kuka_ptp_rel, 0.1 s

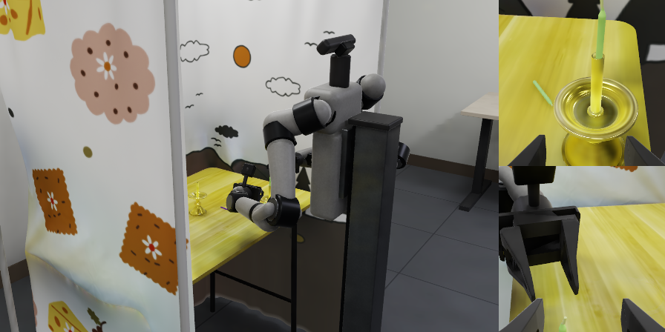R joints 42 43 20 -129 33 -9 -77, 305 -125 190, 20 98 -3, 98 -20 2, 39. L joints 26 45 -16 -129 5 -2 -54, 300 -14 128, 12 -96 -26, -99 -12 -2, 39. Camera -760 1460 893, 56 -75 -34, -80 -60 0

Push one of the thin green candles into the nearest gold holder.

R: PTP_REL {A1 0.04, A2 0.02, A3 0.04, A4 -0.23, A5 0.08, A6 0.14, A7 0.15}
R: GRIP(39.7)
L: PTP_REL {A1 0.03, A2 0.11, A3 0.23, A4 -0.02, A5 0.16, A6 -0.07, A7 -0.03}
L: GRIP(40.2)
